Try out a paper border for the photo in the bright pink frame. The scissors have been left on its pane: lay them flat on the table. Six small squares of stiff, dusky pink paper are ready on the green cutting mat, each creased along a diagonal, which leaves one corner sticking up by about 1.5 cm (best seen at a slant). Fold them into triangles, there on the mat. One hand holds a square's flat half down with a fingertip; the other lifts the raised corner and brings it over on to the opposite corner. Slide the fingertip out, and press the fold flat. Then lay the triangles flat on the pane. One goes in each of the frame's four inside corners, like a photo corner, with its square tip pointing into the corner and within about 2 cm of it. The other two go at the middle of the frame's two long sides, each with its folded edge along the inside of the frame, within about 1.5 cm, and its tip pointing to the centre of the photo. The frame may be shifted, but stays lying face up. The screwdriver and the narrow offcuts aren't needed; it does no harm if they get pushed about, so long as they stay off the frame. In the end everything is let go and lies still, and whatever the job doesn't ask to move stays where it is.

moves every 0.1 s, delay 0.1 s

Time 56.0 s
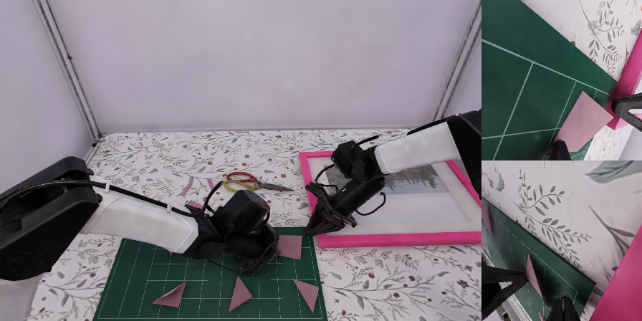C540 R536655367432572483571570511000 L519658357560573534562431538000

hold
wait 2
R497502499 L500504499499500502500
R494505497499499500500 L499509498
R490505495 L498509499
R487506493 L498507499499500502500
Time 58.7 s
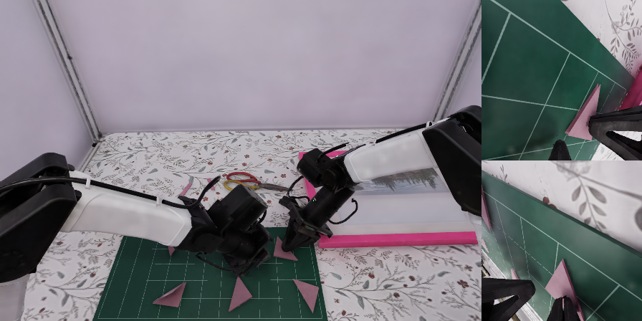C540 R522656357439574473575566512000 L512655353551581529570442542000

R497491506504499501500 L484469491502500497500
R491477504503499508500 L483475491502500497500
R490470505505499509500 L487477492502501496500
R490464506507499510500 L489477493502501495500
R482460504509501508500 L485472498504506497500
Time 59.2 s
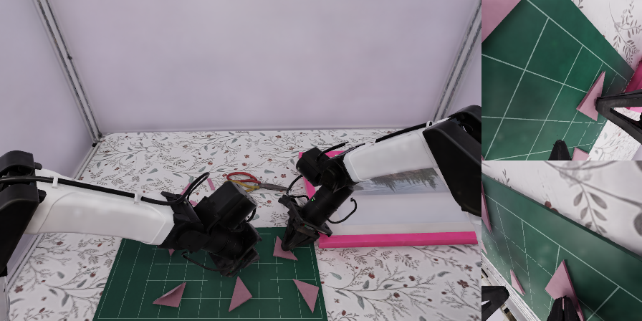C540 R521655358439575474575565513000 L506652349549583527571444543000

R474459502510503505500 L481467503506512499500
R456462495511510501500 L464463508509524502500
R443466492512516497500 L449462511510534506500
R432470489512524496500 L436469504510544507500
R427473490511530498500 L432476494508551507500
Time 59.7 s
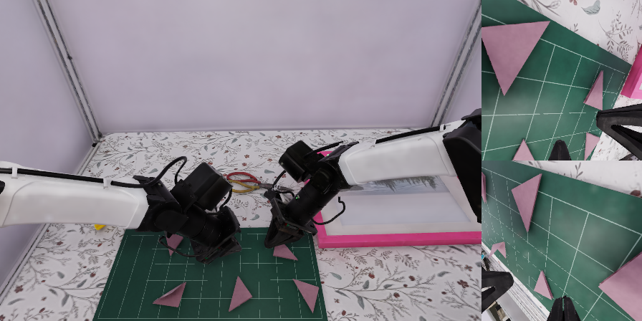C540 R509647353440578483577562515000 L495645353550584521580446526000

R427477488509537502500 L434485480505555503500
R428479486508541506500 L436491470503556500500
R433486482505542510500 L443495463500553494500
R437492480503541512500 L450495461498550489500
R447498482501538513500 L462496462496542485500
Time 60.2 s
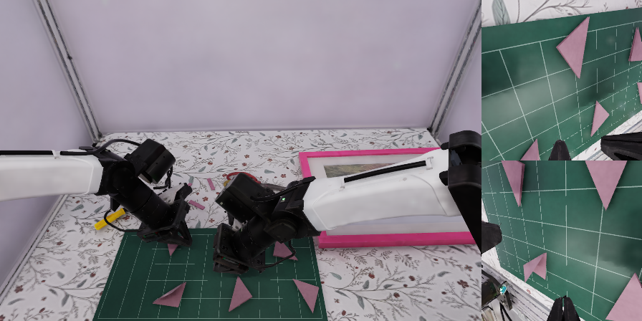C540 R482644336441580508580559495000 L469643352550587494585450480000

R456500484501535514500 L470497464494536483500
R467499491501530513500 L480504467492528484500
R473499495501525512500 L485510469489521486500
R479499501502519510500 L490512474489514488500
R484500505502515508500 L493510478489510490500
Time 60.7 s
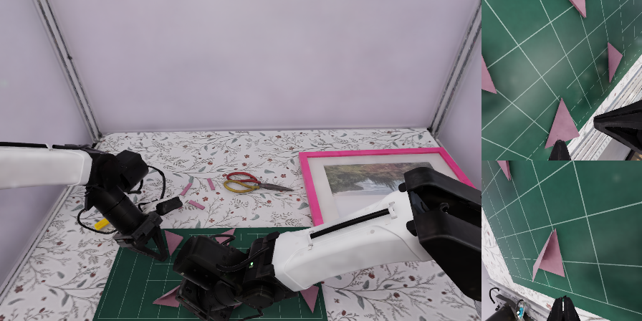C540 R470651324441577525572564471000 L458645344554578470566438459000

R488499507503511507500 L496506482491506492500
R490497508503508506500 L499503486493504494500
R491493508503506505500 L501498489495502495500
R492491508503504505500 L501495491497500495500
R492490507503503504500 L501494493497499496500
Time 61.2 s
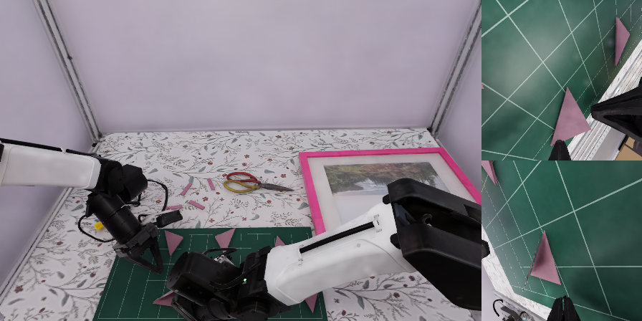C540 R469654324442576530567565465000 L456650341554574460561432459000

R492490506503503504500 L501494493497499496500
R492490507504502504500 L501494493497499496500
R493491507504502504500 L501494493497499496500
R494492505503502504500 L501495494498499497500
R495494504502501503500 L501496495
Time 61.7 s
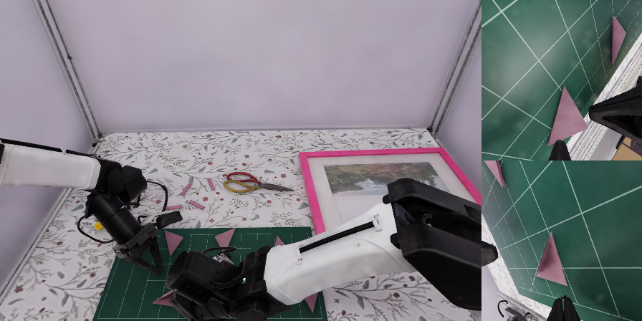C540 R467652325441574533565567464000 L457649340556571458560430461000

R497497502 L501496498
R498498501 L501496500
L501495501
L500496501
L500497501
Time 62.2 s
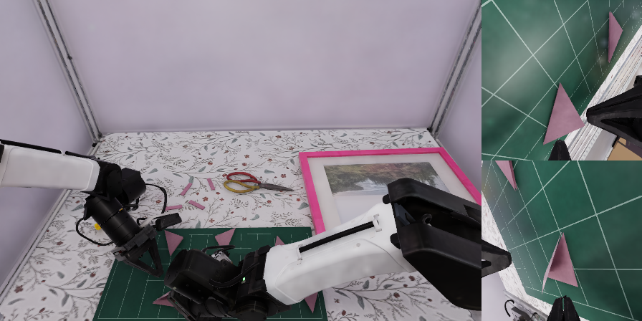C540 R466651326440572534563569465000 L457649339557570458559429462000

hold
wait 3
R498506503 L501507498498502501500
R496510507500500501500 L503512496497503501500
R495513508 L504516495497503502500
R495513508 L503520495496503502500
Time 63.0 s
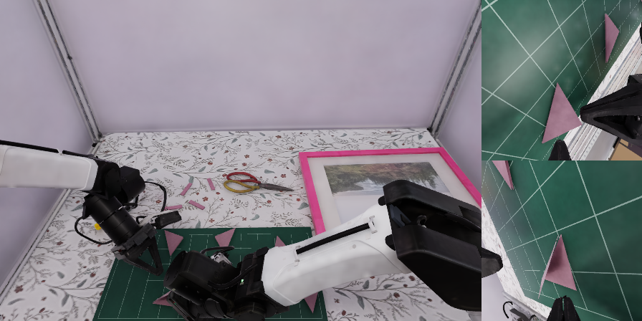C540 R466653326440573534564569465000 L457648339558570458559429461000

R496507506 L503519496497503502500
R497503506 L503517498498503501500
R497498505 L503514499499503501500
R498497504 L503512500
R499498504 L503510500
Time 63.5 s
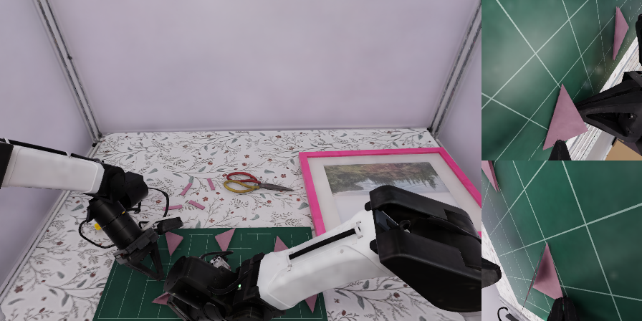C540 R465657327440572534563569465000 L457651338556570455559428463000

R499499504 L503510501
R499499503 L503509501
R499499503 L503509501
L503508501
L502504502
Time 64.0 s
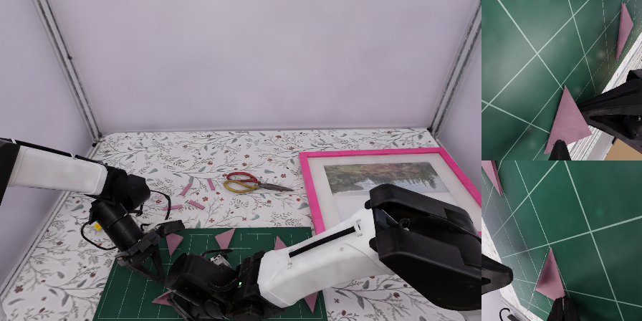C540 R465657328440572534563569465000 L457653337555569454559428463000

R499500498 L501501503
L500500503
L500500503
L500500502
L500500502
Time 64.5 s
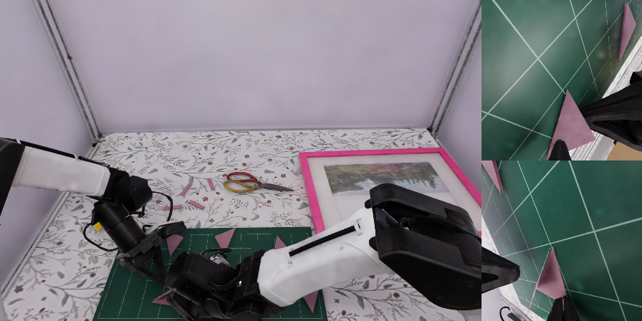C540 R465656328439572533563569465000 L458654337555569454558428462000

L499500502
hold
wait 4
R499501503501500501500 L501499498
R497501505501499502500 L502499497499500500500
R499505505 L505497493498501500500
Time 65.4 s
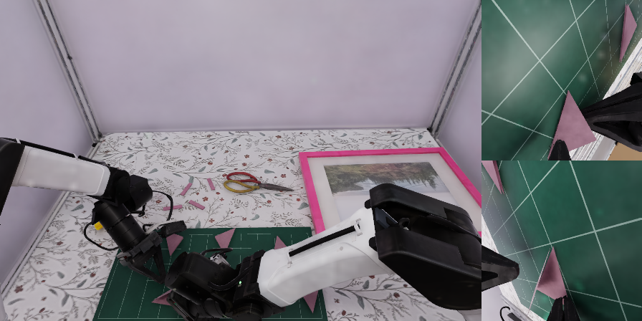C540 R464656328439572533563570465000 L458654338555570454559429461000

R501509504500500499500 L507496490497502499500
R503508503 L510495486495503500500
R505507502501501498500 L511494484494503500500
R505506502 L510495483494502501500
R505506502 L509496483494501502500
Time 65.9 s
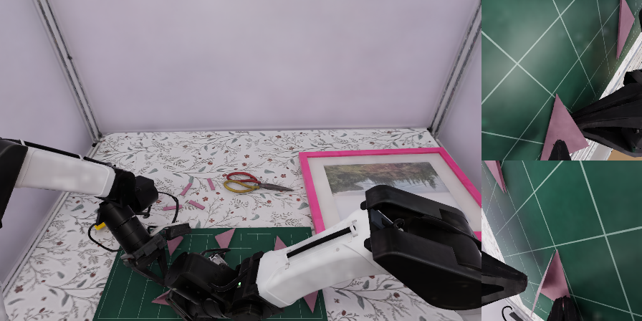C540 R463657328437570534561571466000 L461654335552570451556429458000

R505506502 L507497485494500502500
R505505502 L505498487494499503500
R505504502 L503499489495499503500
R505504502 L502499491495498502500
R503494502501501500500 L502499492495498502500
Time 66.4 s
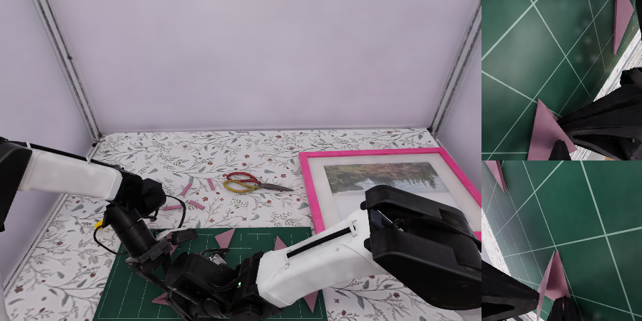C540 R463657328437570534561571466000 L463654332550570449557429458000

R501485502501501502500 L501499493495498502500
R503479499 L501500492495498502500
R505473495501502501500 L501501492495499502500
R510469489500502499500 L502504492495499502500
R514466484500503497500 L502507491495500502500
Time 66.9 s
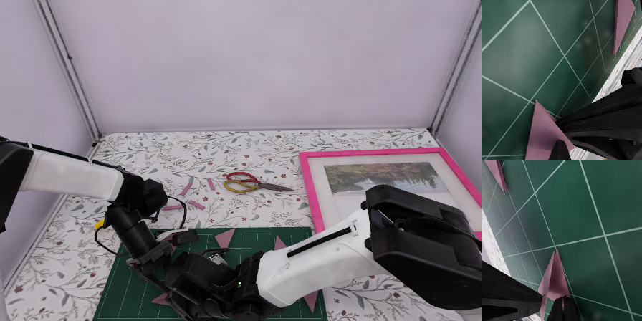C540 R464656328438571534562570466000 L463654332549570448557429459000

R516465480499503497500 L499510496498500505500
R517468477499503496500 L496511500502500507500
R517473478499503498500 L495510503503499507500
R518477481499504499500 L496508503503499506500
R518480483499504500500 L502494499501498499500
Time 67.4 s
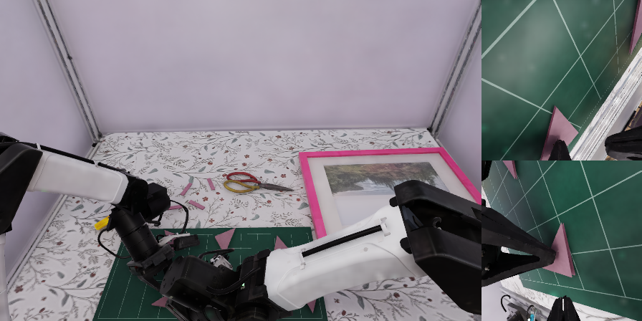C540 R467649321441573534565568467000 L462657332545572448560432457000

R519483485499504500500 L508481496499498494500
R517484487499503500500 L509474498502498492500
R516485488499503501500 L510467500505498491500
R513486492500503501500 L503463508510496492514
R510487494500503501500 L496463514513494493509
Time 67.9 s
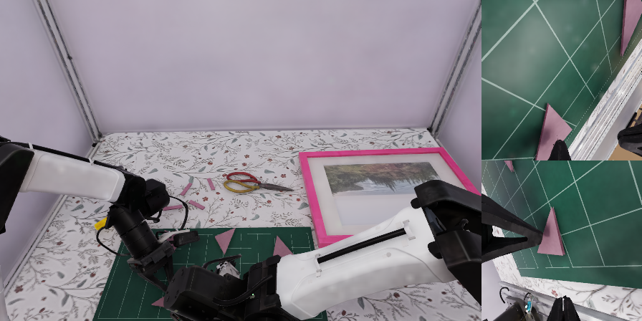C540 R471647317442574534566567466000 L463654333548573451558432455001

R501484502505499498515 L481458526520488496526
R495482509510494495515 L467455537527483499516
R483477520521485488540 L451452544533477504533
R472474531530477482536 L443452545536474507521
R473487537537470472540 L436457541535471510534
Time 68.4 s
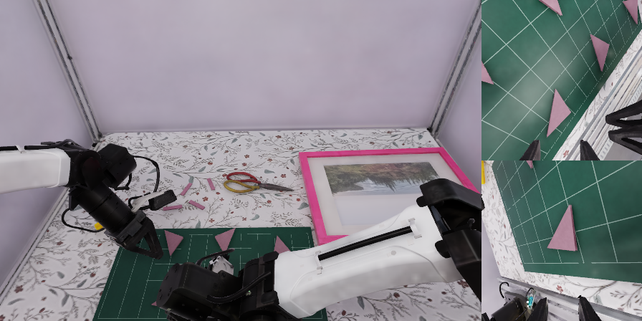C540 R467642318442573537570567478034 L455636345556581483562446444041

R482500541540466463540 L432463538533468511522
R493510537539466459538 L428468533530466512530
R498513532536466458522 L425470530528464513517
R504516524529470462507 L427473524525464513510
R507517519523475466500 L429475520523465512500
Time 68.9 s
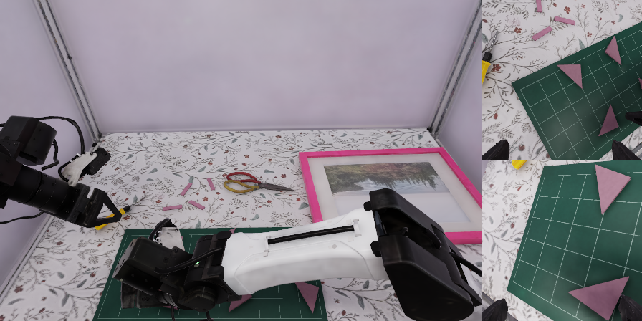C540 R456643330451573547587537533092 L429619357541584537587477456084

R511518512517481473500 L437480514519469510500
R512519507512486478500 L443483511517471509500
R512515503508491484500 L455487508513476507500
R510511502505495489500 L463489506511480505500
R507503501504498493500 L473491506509485503500
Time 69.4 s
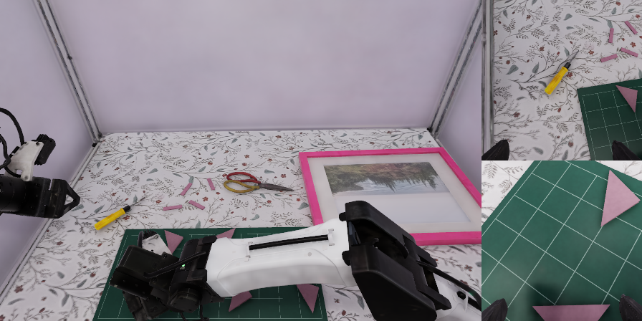C540 R458652333461578549583506556092 L409612359514578562598496483084

R504497501503499496500 L479493505508488502500
R503495502502500498500 L486496505507491501500
R503495502 L491497505506493500500
R503495502 L493498505506494499500
R502495501 L494497505505495499500
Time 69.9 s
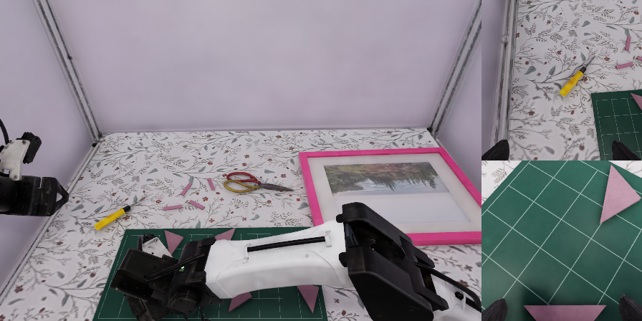C540 R459653333463579549582502558092 L404611359507576565600499490084

R502495501 L494497505505495499500
R502495502 L494497505505495499500
R501495501 L495497504505496499500
R500495501 L497497503504497500500
R499495500 L498498503
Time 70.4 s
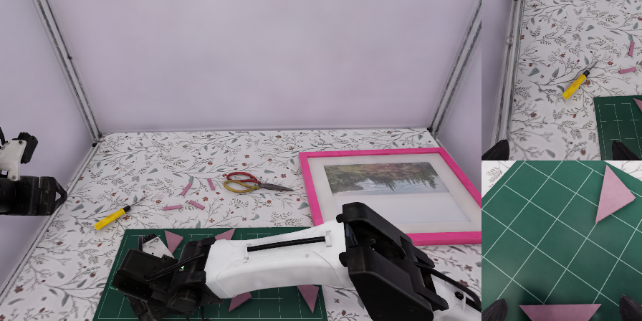C540 R460653333465579550582500557092 L403611360505574568600499494084

R499495500 L500498502
R498495500
R499496500 L501502499
R499496500 L501502499
R499497500 L501502499
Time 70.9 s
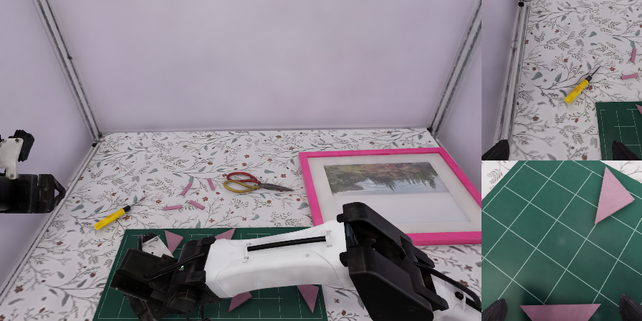C540 R460653333465579550582500557092 L402610361503572570600499496084

R499497500 L501502499
R499497500
R499497500
R499497499
R499498499
R499498500
R500498500
R500498500
R499498500
R500502499501500499500
R500506497501499498500
R500509497
R501512497
R501513497500500498500
R501514498
R501514497
R501513497
R501514498
R501514497
R501514497
R501513498
R501513498
R502513499
R503512499
R503509500
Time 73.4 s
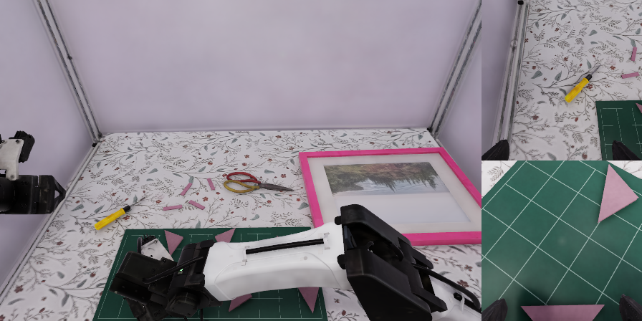C540 R459655333465579551582500557092 L402610361503572569600499496084

R502504500
R502502500
R502502500
R502502500
hold
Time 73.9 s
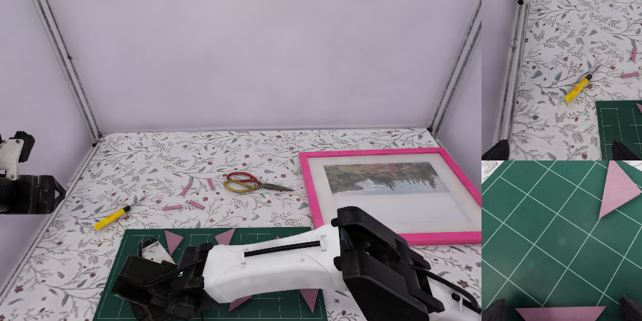C540 R460656333466579551582499557092 L402610361503572569600499496084

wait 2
R500500499
R500501498
R500502498
R500501498
R499501499500501500472
R499500500500501500472
R499500500500501500482
hold
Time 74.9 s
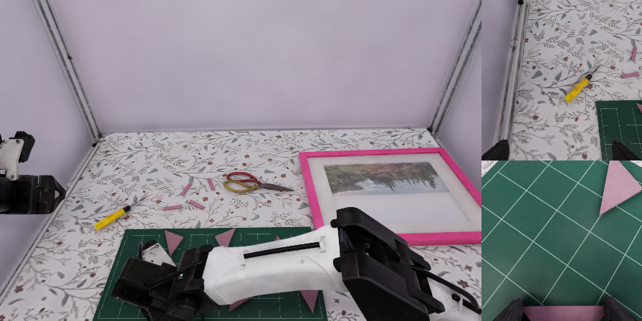C540 R460657333466579551582498557065 L402610361503572569600499496084

hold
hold
R496478500500500504500
R494458500500500508500
R502454509500504509500
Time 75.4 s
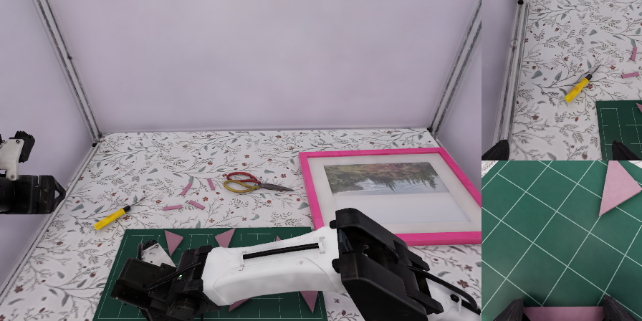C540 R460657333466579551582498557065 L402610361503572569600499496084

R509451518499508509500
R527446537499516510500
R545448552498524509500
R565456566497531507500
R576463570497535506500
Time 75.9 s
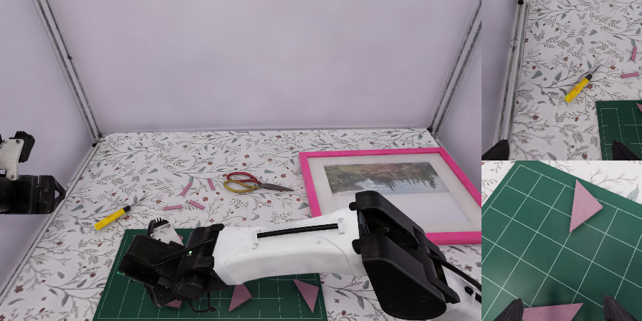C540 R467646343470578555591506541065 L402610361503572569600499496084

R582471562497535505500
R584476552498535505500
R584479543498534505500
R585480538499534504500
R587483533500535503500
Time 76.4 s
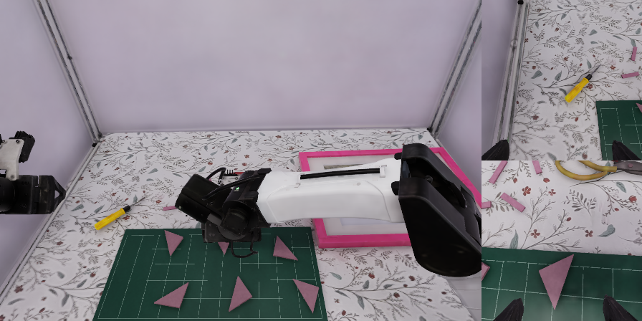C540 R496641365493580560600509499065 L402610361503572569600499496084

R590486529500535502500
R592491521500535501500
R593494516500535500500
R589497510501533499500
R585499505501531498500
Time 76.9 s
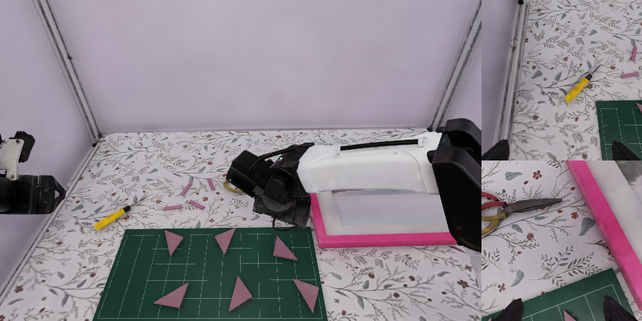C540 R524641375516581557592509461065 L402610361503572569600499496084

R574502499501527497500
R566503496500523496500
R553505494500518495500
R545507492499515494500
R534508491498510494500
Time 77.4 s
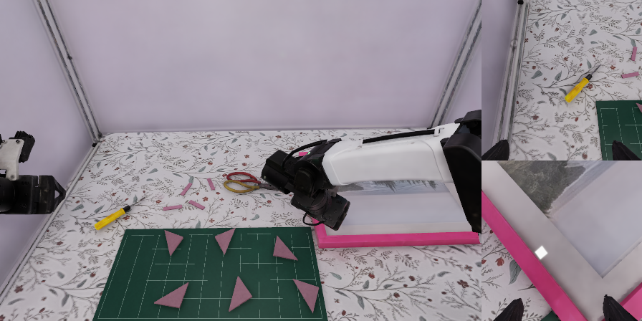C540 R547646377535580548576506435065 L402610361503572569600499496084

R527509491498507493500
R522509491497504493500
R519509492497503493500
R517508492496502493500
R517506493497502494500
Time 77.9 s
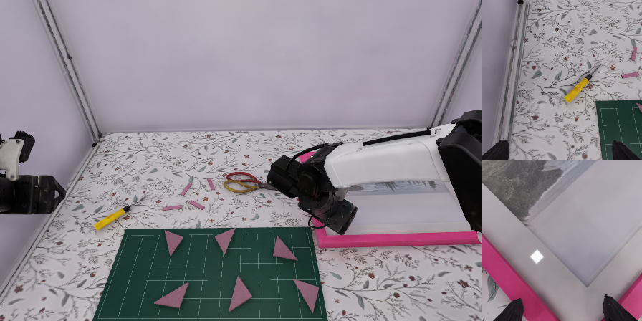C540 R551648376539580546572504431065 L402610361503572569600499496084

R516504493497501494500
R515502494498501495500
R515502494498501495500
R515502494497501495500
R513501495498501496500
